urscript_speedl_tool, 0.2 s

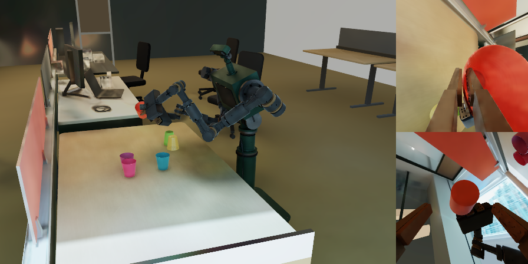R -291 644 2080, -54 -32 -78, 50 62 -60, 72. L -315 605 1964, -68 59 44, -19 -72 67, 4. Base. Head 12 49. Camera 882, 0 34 94, 100 0 0

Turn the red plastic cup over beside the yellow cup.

speedl(in_tool([0.000, 0.000, 0.000, 0.00, 0.00, 0.00]), a=5) # right
rq_move(0) # right
speedl(in_tool([-0.071, 0.073, -0.138, -0.36, -0.16, -0.14]), a=5) # left
rq_move(255) # left
set_base([0.000, 0.000, 0.00])
set_head([0.00, 0.00])
